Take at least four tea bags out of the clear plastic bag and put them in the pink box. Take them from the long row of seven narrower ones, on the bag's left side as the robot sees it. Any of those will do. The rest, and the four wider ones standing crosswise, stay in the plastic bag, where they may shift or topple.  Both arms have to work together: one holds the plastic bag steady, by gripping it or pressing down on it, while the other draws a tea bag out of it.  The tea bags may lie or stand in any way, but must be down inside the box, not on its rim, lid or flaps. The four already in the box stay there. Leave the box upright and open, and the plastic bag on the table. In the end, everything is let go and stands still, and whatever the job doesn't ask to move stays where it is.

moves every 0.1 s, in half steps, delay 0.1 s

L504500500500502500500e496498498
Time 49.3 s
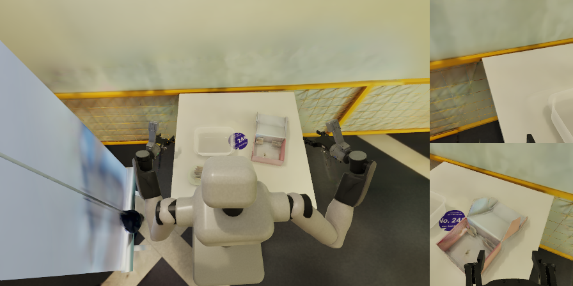C563 R612751391464555575590500544071e616759278 L428786409519558579597499477071e434775283

L514502500502510502500e487494493
L528506499504520504500e475488489
L543512493504530504500e462482482
L555518485504538504500e449474478
L559524475506544503500e441468477
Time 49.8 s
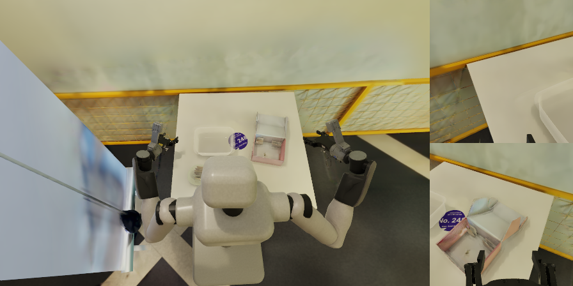C563 R612751391464555575590500544071e616759278 L437786408534554577591502458071e427772280

L562532460504548504500e436460473
L562538444502550502500e433452476
L558538429502550498500e433446478
L550540415500550496500e433440480
L539538407498550496500e434436486
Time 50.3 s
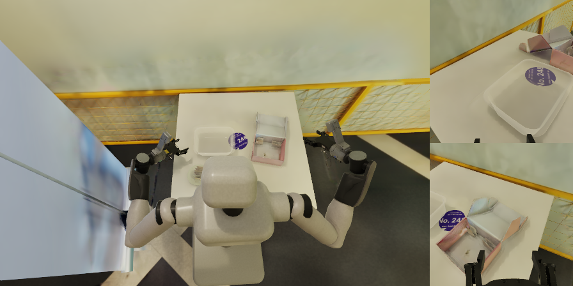C563 R612751391464555575590500544071e616759278 L452792396563550559566505425071e413762275

L527534404498546496500e439434491
L515530404498542496500e445432494
L505526405496536496500e451434498
L496520412496532496500e460440501
L491514425498526496500e466446506
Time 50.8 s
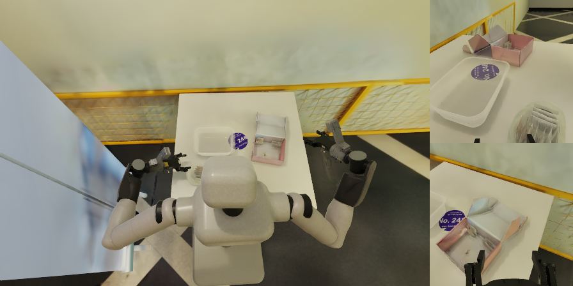C563 R612751391464555575590500544071e616759278 L458798370584545528531502405071e398745274

L487510439498520496500e475456507
L488508453498516498500e483468506
L493506473498508498500e489480505
L497504488e494492503
L500502496
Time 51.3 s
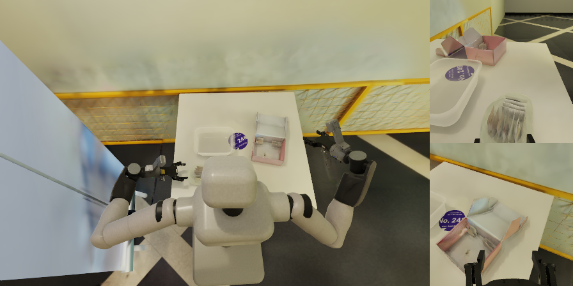C563 R612751391464555575590500544071e616759278 L456799361588543518520500402071e394737275

hold
hold
hold
R500500500500500500460 L502502500502502498460
R500498500500500500460 L506504499501502494460
R500498500500500500460 L506504503501500494460
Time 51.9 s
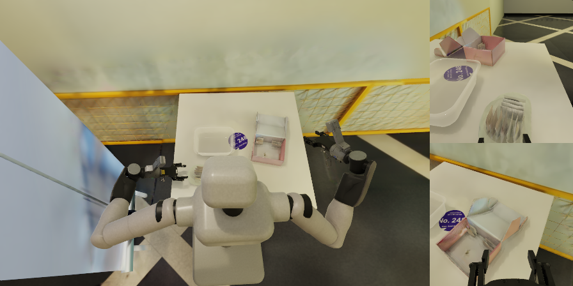C563 R612751391464555575590500544049e616758278 L456799361589542518520500402050e394737275

R500498500500500500468e516476480 L506504503501500492469e494494515
R500498500500500500480e519470476 L506504503503500492480e492490517
R504508498498500498493 L504510500502500496491
L506506501501500494500
L506504503501500492500
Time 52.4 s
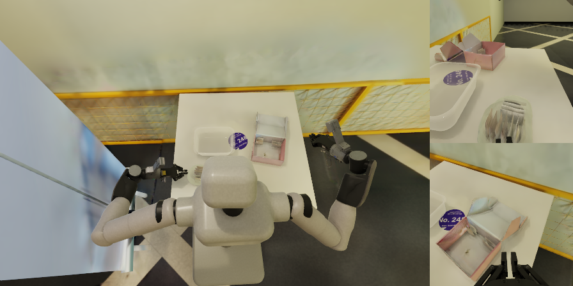C563 R612751391464556575590500544005e618755275 L458801361591536518520500402007e394738278

Re516472478 L506504503503500492500e500504514
Re517468476 L506504503503500492500e496500517
R504506496 L504508502501500494500
L504506504501500494500
L506504503501500494500
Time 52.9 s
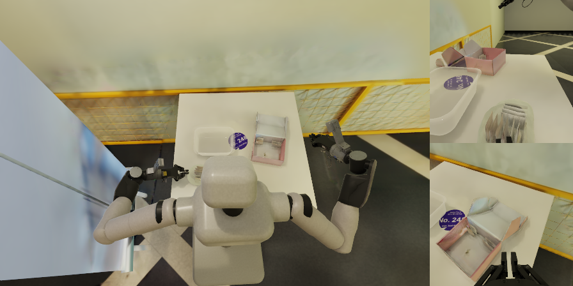C563 R612751391464556575590500544005e620753273 L460802361593530519520500402007e394740280

L506504503503500494500e502506514
Re511480489 L508504501503500492500e500504516
Re511480489 L506508501501502494500
L506506503501502494500
L506504503503500492500
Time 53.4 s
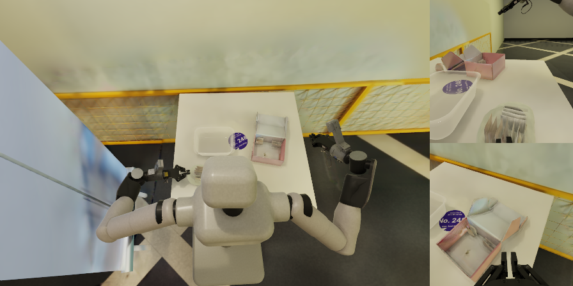C563 R612751391464555575590500544005e621750272 L461803362595524519519500402007e395743282

L506506503503500494500e500504514
L506508501501500494500e498498518
L502506502
L502508502502500496500
Re507486493 L504504502
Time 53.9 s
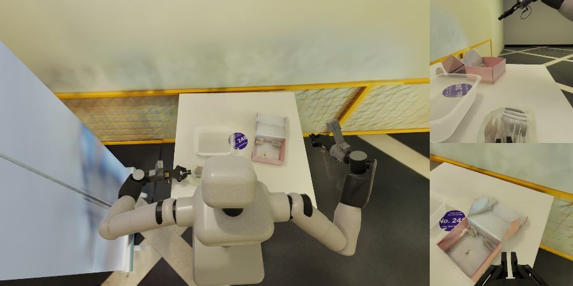C563 R612750391463555575590500544005e621750271 L462805362596519519520500402007e396745284

Re507486493 L504506502
L502506502e496496517
L502508500500502498500e496494519
L498508500
L498508500
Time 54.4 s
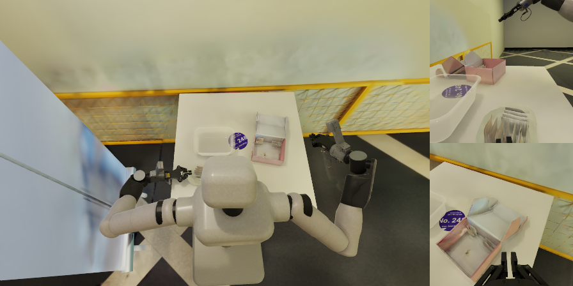C563 R612750391463555575590500544005e622749270 L463806362597518519520500402007e396745286

L502508500
L502510500
L500500500
L500500500
hold
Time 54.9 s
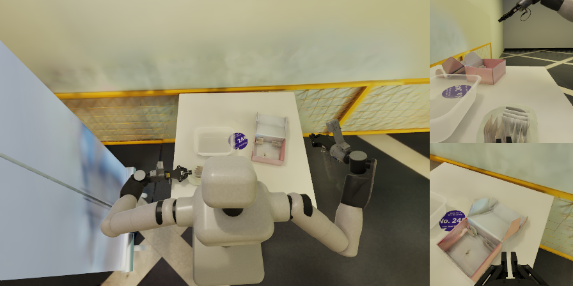C563 R612750391463555575590500544005e622748270 L463807363597517519519500402007e397746287

hold
L500506500
L500508500
L502508500
L500508498
L500508496
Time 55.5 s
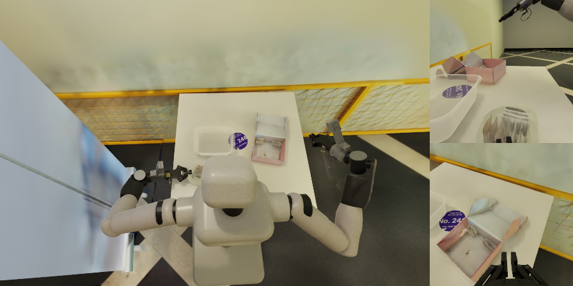C563 R612750391463555575590500544005e622748270 L463807363597517519520500402007e397746287

L500508496
L500508496e497494506
L500508496e497494506
L498508496
L498508496
L498508496
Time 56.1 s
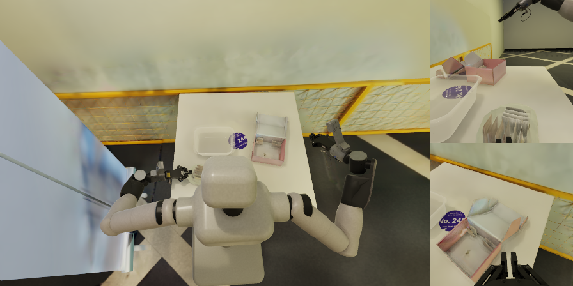C563 R612750391464555575590500544005e622749271 L464807363597517519519501402007e396746288

R498502500e500502500 L498506496
R493506505500500502500e498504504 L498506496
R483512510499498506500e497508506 L498508496
R471516513499496508500e495514513 L498508496
R464520518499496510500e492518515 L498508496
R454524524499496512500e490522519 L498508496
R443526527500496514500e489526523 L498508496
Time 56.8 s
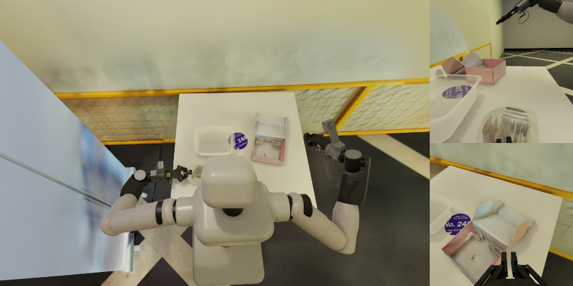C563 R606754394459553574589505546005e621751273 L464807363597517519519501402007e396746288

R431528528498494516500e487528528 L498508496
R419528530498490516500e486528534 L498508496
R407528533498488518500e485530540 L498508496
R395526535498488518500e483530544 L498508496
R383522532498486516500e482530549 L498506496
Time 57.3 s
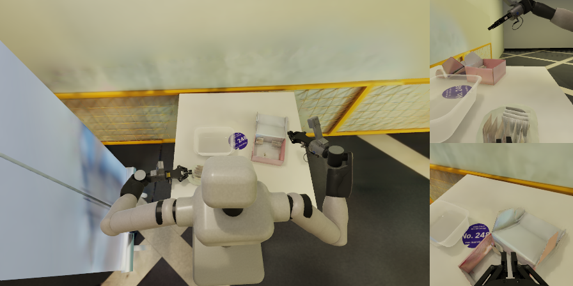C563 R587762402447548570584518551005e617758281 L464807363597517519519501402007e396746288

R371518529498482516500e480530553 L498508496
R362514524498480516500e479528559 L498508496
R353510519498480514500e477524561 L498508496
R346506510497478512500e477522565 L498508496
R341502499497474508500e476518569 L498508496
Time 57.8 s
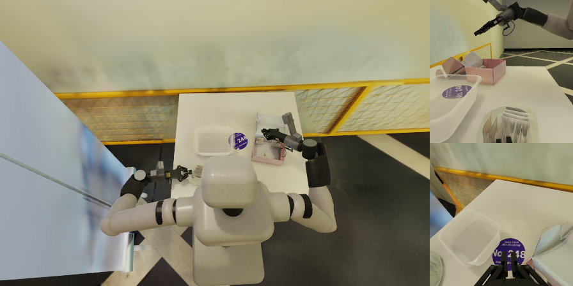C563 R554767408431542559572530562005e613764294 L464807363597517519519501402007e396746288

R336500489497472506500e474514574 L498506496
R334498479498472504500e475508575 L498506496
R339500469498472500500e474504574 L498508496
R346502456500470496500e473500576 L498508496
R353504445501470492500e473494576 L498508496
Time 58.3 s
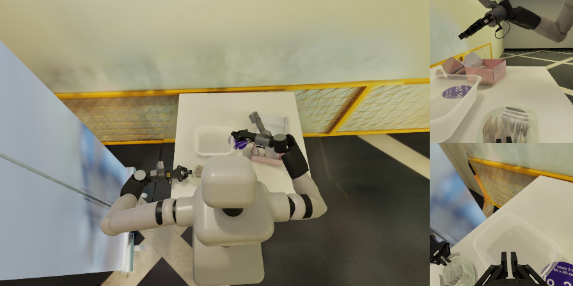C563 R514769403418542540555535576005e607767311 L464807363597517519519501402007e396746288

R362510438501470490500e472490574 L498508496
R375516430502470486500e474484574 L498508496
R391524426506470483500e476480569 L498508496
R404530423508470481500e476476567 L498508496
R421536425508474479500e475474563 L498508496
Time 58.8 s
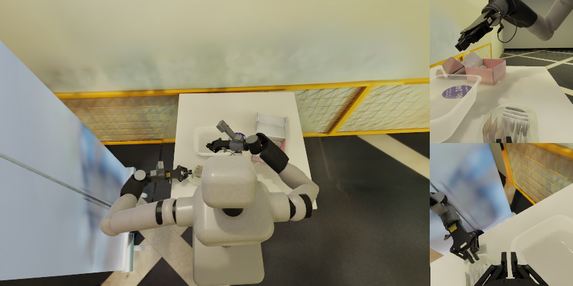C563 R482775386416551520538528588005e600763328 L464807363597517519519501402007e396746288

R437542429507476477500e477470559 L498506496
R454548433509476477500e480468555 L498508496
R469552439511478477500e482466550 L498508496
R480552446511482477500e483466546 L498508496
R491552455511484477500e483468542 L498506496
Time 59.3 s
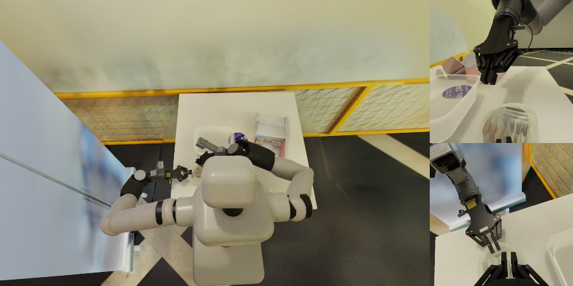C563 R470789368427568508524514596005e595756342 L464807363597517519519501402007e396746288

R500550464512484478500e484470536 L498506496
R507548471510486481500e488470532 L498508496
R509542477510488483500e487474528 L498508496
R510534485508492485500e489476523 L498508496
R511528489507494487500e490482519 L498508496
